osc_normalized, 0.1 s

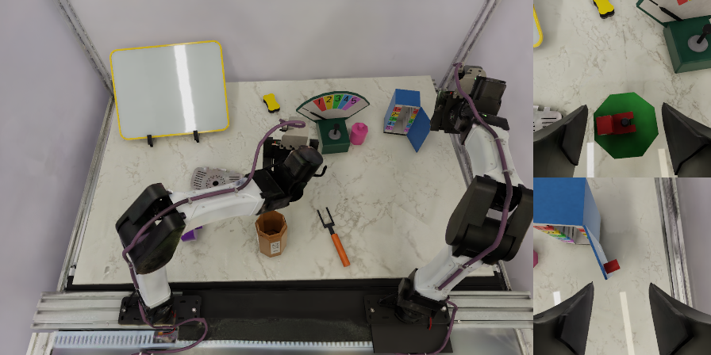R 452 -440 176, 77 -11 -63, -12 -99 2, 55. L 358 -21 169, 93 -3 -37, -5 -100 -4, 76. Camera -165 11 963, 50 3 -87, 0 -100 -3

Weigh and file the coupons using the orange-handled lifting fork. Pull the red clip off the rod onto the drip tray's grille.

[-0.046, 0.030, -0.022, 0.003, 0.004, 0.004, -0.28, -0.010, 0.001, 0.014, 0.016, 0.007, -0.020, -0.76]
